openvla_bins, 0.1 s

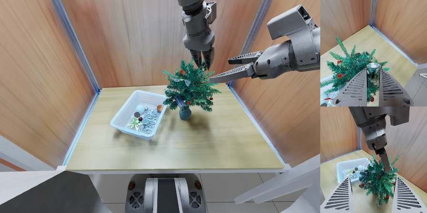R 216 -126 448, -52 -3 85, 69 -61 40, 119. L 191 -178 561, 40 43 81, 74 38 -56, 33. Base. Head 0 44. Camera 679, -1 -71 -70

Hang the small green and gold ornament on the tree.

128 128 128 128 128 128 253 129 130 131 128 128 127 43 128 128 128 128 128
